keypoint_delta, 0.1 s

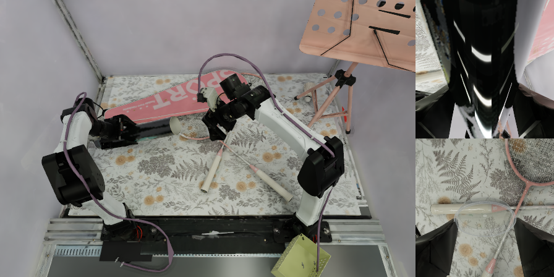R 8 761 481, -62 77 15, 39 15 91, 67. L -305 820 505, 41 86 29, -5 -30 95, 66. Camera 955, -2 86 51, 100 3 0

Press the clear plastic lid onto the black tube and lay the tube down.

R472481498481463533433444466 L500500500502512461498488539
